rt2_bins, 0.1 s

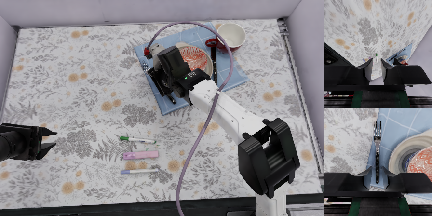R 470 -19 44, 50 36 -79, 58 -81 -1, 30. L 260 299 174, 33 0 -94, 93 -15 33, 26. Camera 146 1 746, 32 -2 -95, -4 -100 0

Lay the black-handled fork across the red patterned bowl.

0 128 128 126 128 128 128 174 128 128 128 128 128 128 182
